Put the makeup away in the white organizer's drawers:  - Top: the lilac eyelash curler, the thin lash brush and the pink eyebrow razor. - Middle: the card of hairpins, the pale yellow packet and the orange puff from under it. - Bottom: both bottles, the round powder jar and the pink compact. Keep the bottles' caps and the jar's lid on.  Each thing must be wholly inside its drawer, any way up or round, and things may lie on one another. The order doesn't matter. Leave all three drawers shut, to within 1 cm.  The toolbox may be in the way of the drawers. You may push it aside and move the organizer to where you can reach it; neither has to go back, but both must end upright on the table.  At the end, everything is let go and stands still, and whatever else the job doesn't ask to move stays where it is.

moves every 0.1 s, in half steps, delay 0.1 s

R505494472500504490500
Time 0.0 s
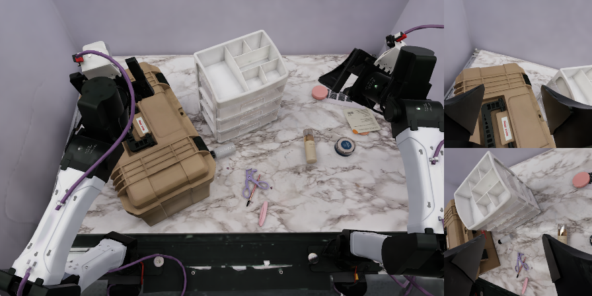C560 R571656387466543584583555506087 L442643383483506598597483518088

R511488442498508482500
R515480415499512473500
R518468400503514468500
R521466398502512465500
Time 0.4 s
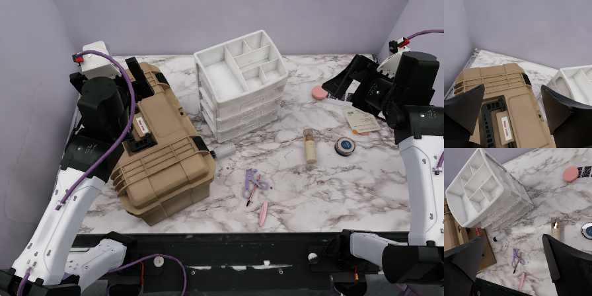C560 R573656380473547584587549501087 L442643383483506598597483518088

R530470404499514466500
R539472408498516464500
R543474409498516464500
R547476406498516464500
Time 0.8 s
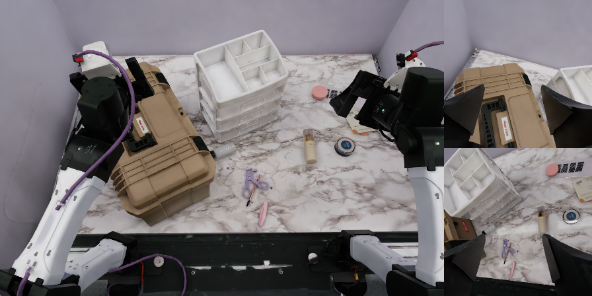C560 R577652364487551585594534494087 L442643383483506598597483518088

R553474408499516463500
R555476409499514463500
R555478416498514464500
R544482436498510472500
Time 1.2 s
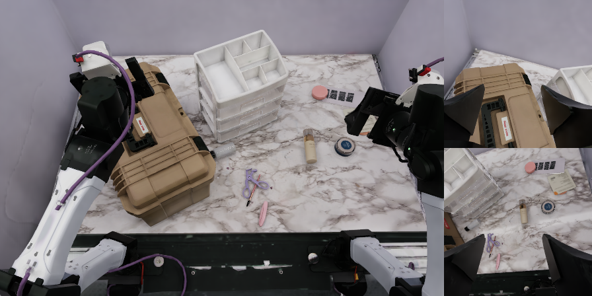C560 R583649353500552585597521488087 L442643383483506598597483518088

R537484446498508474500
R533486452500506478500
R529486457502506480500
R527482460502504482500
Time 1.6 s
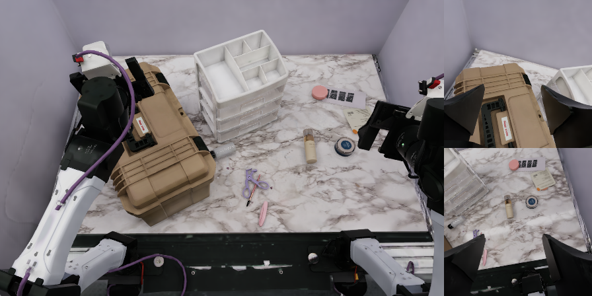C560 R588648345509553584598510483087 L442643383483506598597483518088

R523480467504504483500
R518480474505504486500
R517482475505504489500
R517480475505504489500
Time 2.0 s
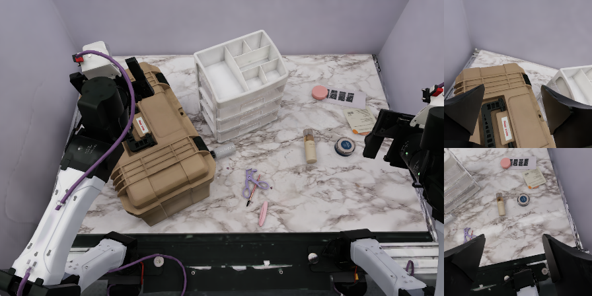C560 R590648341514553584598504481087 L442643383483506598597483518088

R519478476507504490500
R518478478507504490500
R513480485507502493500
R508482488506500495500
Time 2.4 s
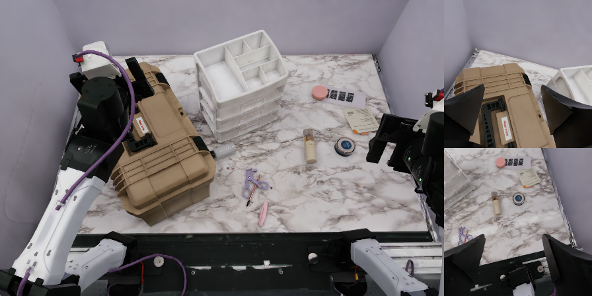C560 R592648338518552584598500479087 L442643383483506598597483518088

R506482492505500496500
R505482493505500496500
R505482493507500497500
R503482495507500497500
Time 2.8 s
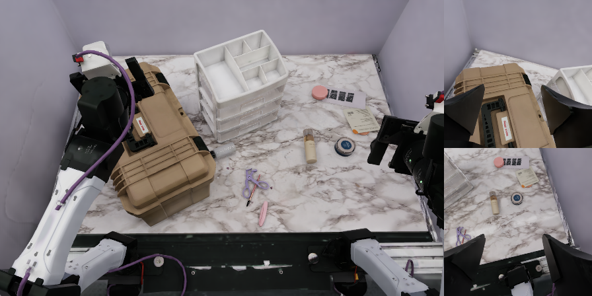C560 R593647337518552584598499479087 L442643383483506598597483518088

R504484498
R502488497
R501494498
hold
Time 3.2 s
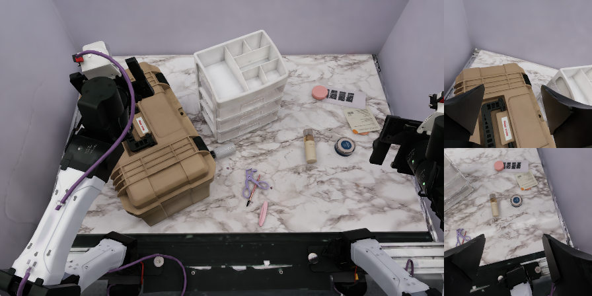C560 R593645337519550585598499479087 L442643383483506598597483518088

hold
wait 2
R485506526501494503500
R469514552502488504500
R457520577502484504500
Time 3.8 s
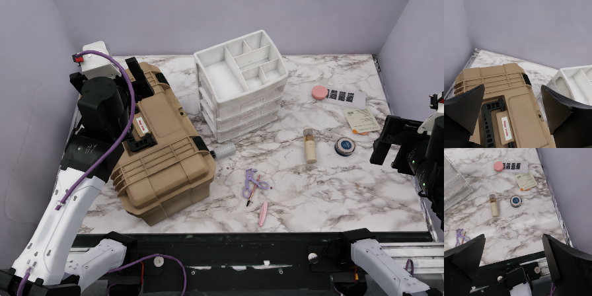C560 R593645338518549585598499480087 L442643383483506598597483518088

R457524577502484504500
R453522586502484504493
R448520590505482506493
R443522597507478507495
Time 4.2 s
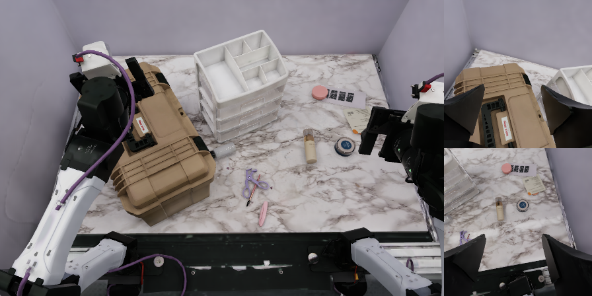C560 R587648347512549586599500487080 L442643383483506598597483518088

R451518583505480506500
R449518584507480505482
R448516586508478506482
R441522593511476505487
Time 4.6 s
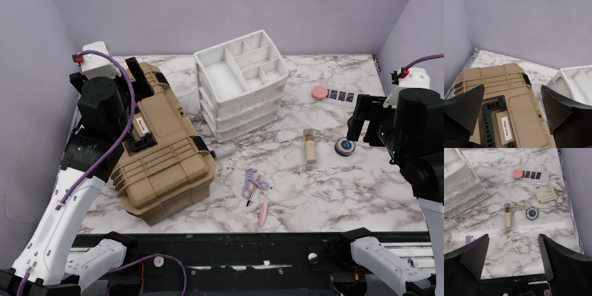C560 R582651358505548588600501494063 L442643383483506598597483518088

R448520579508478506500
R447520580509478504482
R445516584511476505482
R440520590511474505487
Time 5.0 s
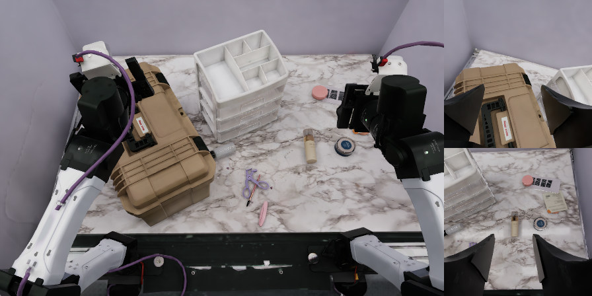C560 R576655369497547588600502502045 L442643383483506598597483518088

R448518576509476504500
R445518576509476504485
R445516576511476505486
R440518587514474505490
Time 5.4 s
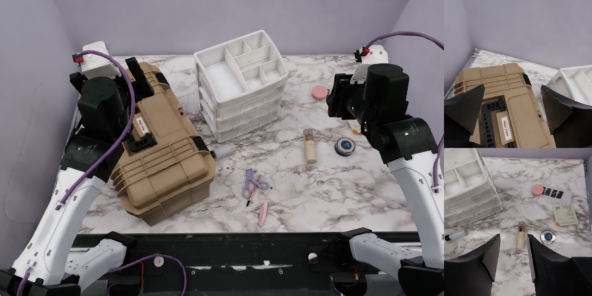C560 R570657380489544589599502511030 L442643383483506598597483518088

R447522573509476504500
R447522573509476504500
R445518574512474504500
R439518585512474504500
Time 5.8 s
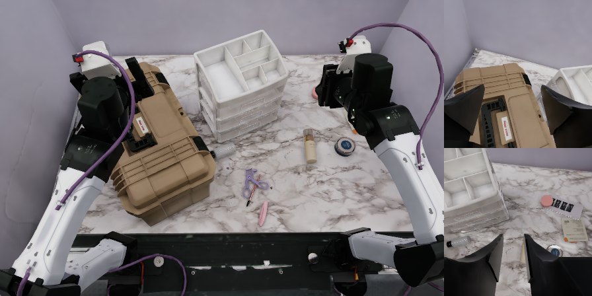C560 R564661391482542589598503519030 L442643383483506598597483518088

R447516570511476502500
R447512570511476502500
R446498572517476504500
R444490578518476505500
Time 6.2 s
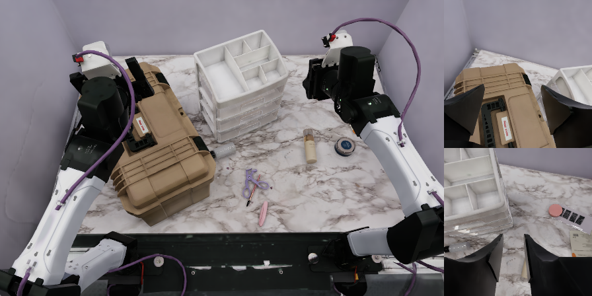C560 R559667400476543587597502526030 L442643383483506598597483518088

R448488571518476505500
R454488560517478504500
R460484548517480504500
R465484544517482504500
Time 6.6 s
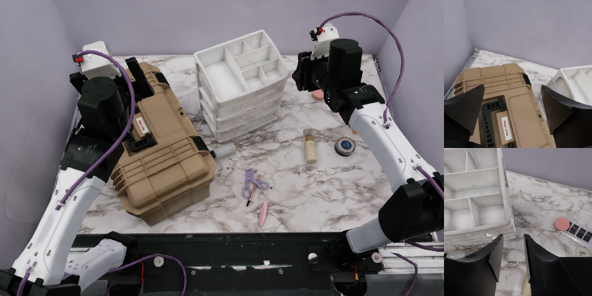C560 R553669409469540586594502533030 L442643383483506598597483518088

R470486537514482505500
R471488531512484504500
R475488526512486504500
R477486526512488504500
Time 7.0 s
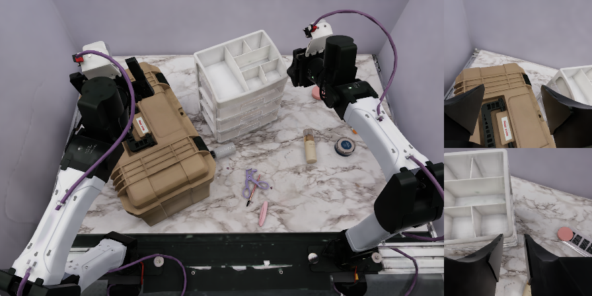C560 R550670414464538586592501538030 L442643383483506598597483518088

R480488525511488502500
R479490527509488504500
R481490521508488503500
R484488516508490503500
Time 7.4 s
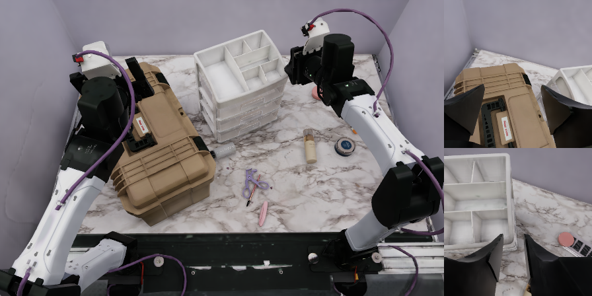C560 R549671416462536585592500540030 L442643383483506598597483518088

R488484511508492503500
R489484509508492503500
R489484509508492503500
R489486509507492505500
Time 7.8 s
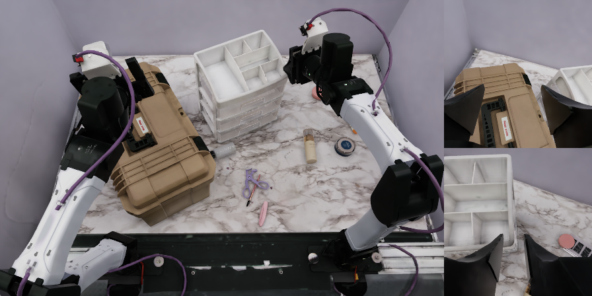C560 R548671417461536585591500542030 L442643383483506598597483518088

R492488509507494505500
R497492505505496503500
R501496503
R503500502
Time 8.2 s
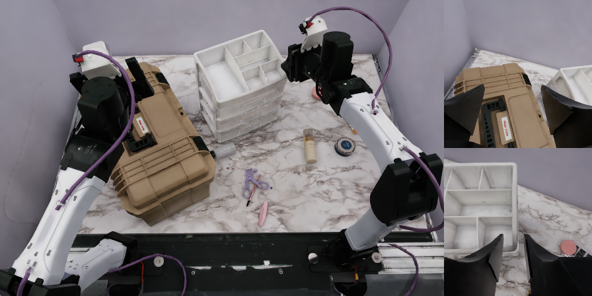C560 R546669418458533585589500545030 L442643383483506598597483518088

R506504502
R506506499
R506506499
R503506499
R503506499
R501506498
R501506498
R501506498
R501506498
R503506499
R503506499
R501506498
R501506498
R501506498
R503506499
R501506498
R501522498498504499500
R503540499
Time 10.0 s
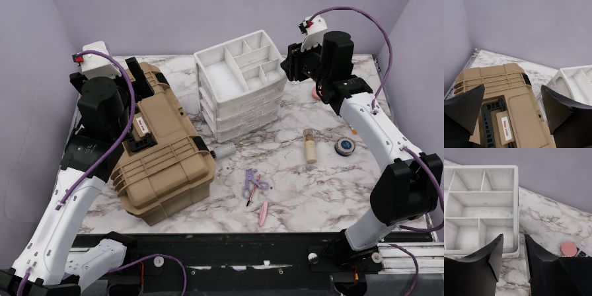C560 R546669418457532584589500545030 L442643383483506598597483518088

R503534499
R503522507
R498506513506502502500
R496506512
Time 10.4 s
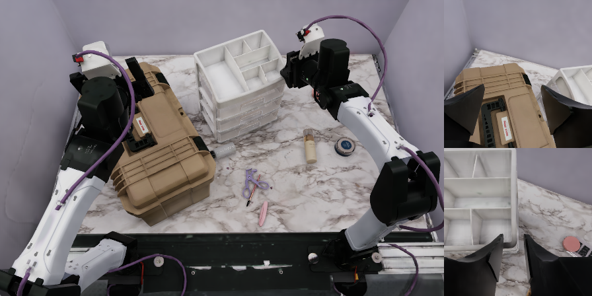C560 R547676417459535584590500544030 L442643383483506598597483518088

R494510515
R492510519
R491512520
R489510519
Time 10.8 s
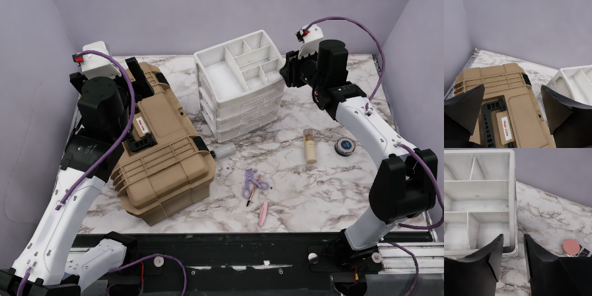C560 R546676419459533585590500544030 L442643383483506598597483518088

R489510519
R488508518
R487508515
R489506509
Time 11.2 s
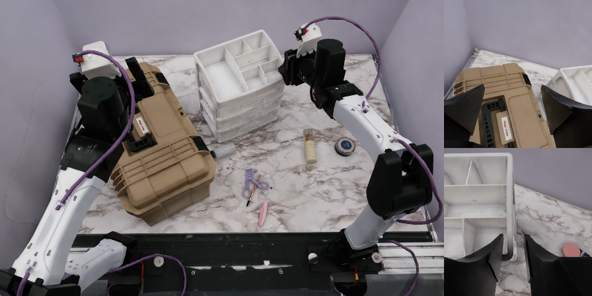C560 R546677422459532586590499543030 L442643383483506598597483518088

R489504505
R492504502
R490504500
R490504500
R490504500
R490502500
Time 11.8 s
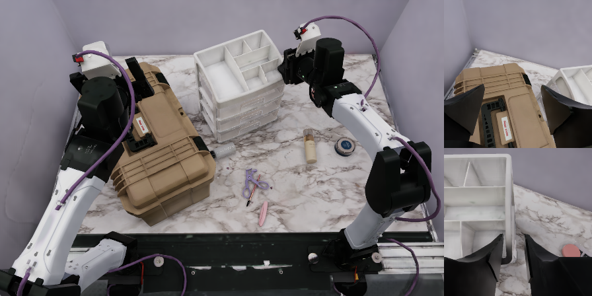C560 R546678423459532586590499543030 L442643383483506598597483518088

R492502497
R495502497
R495500497
R497500498
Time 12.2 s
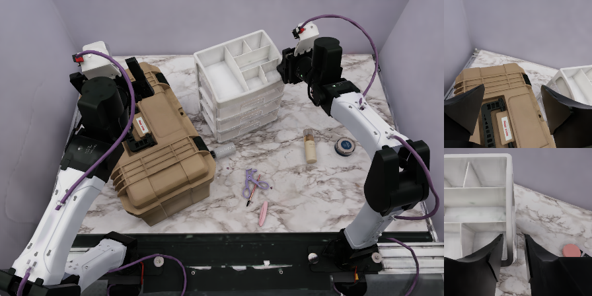C560 R545678423460533586590499543030 L442643383483506598597483518088

hold
hold
R498500499499500502470
R498500499499500502470
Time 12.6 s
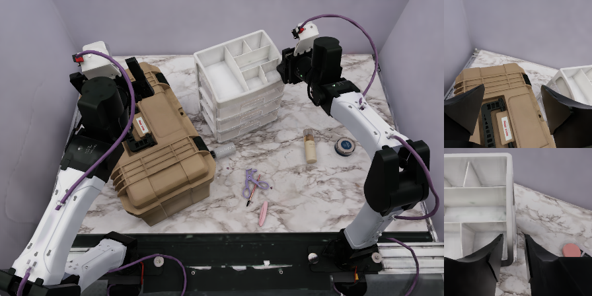C560 R545678423460533585590499543024 L442643383483506598597483518088

R501500498500500500482
R504500501500502500491
R504500501500502500491
R504500501500502500491
R504492501
R504484501
R509480504500504500491
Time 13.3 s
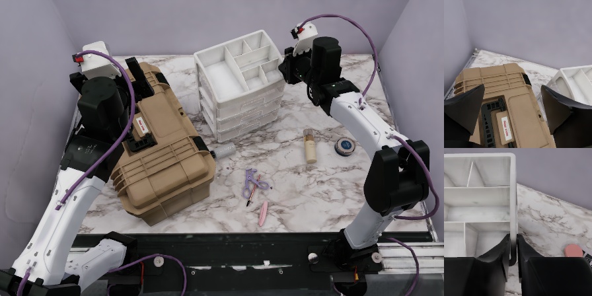C560 R544678423459534585590500544009 L442643383483506598597483518088

R514476507502508501491
R523476516503514502491
R530476523504518501491
R542476538506522502491
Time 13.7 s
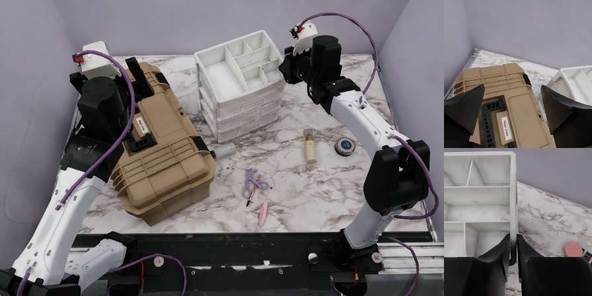C560 R544678423459536584590500544009 L442643383483506598597483518088

R553476551506528502491
R558478567508530503491
R568478581508530503491
R575478588509528504491
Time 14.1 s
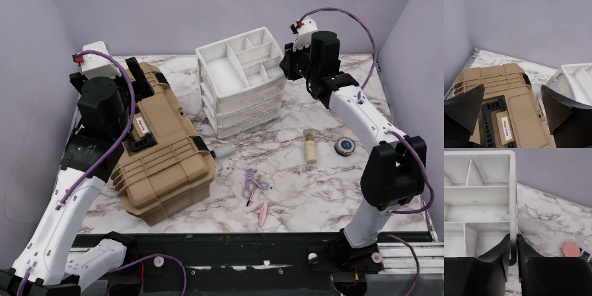C560 R546678428463537585592500539009 L442643383483506598597483518088

R576476587509526504491
R566478567509522501491
R555478557509518501491
R546480549509514501492
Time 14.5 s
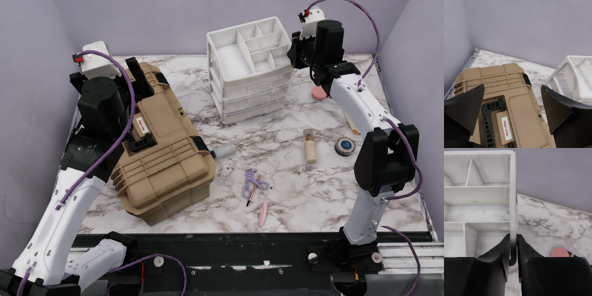C560 R552678437469537588594500533009 L442643383483506598597483518088

R543480547509514501491
R539480539509512501491
R539482534509512501491
R538484533509514501491
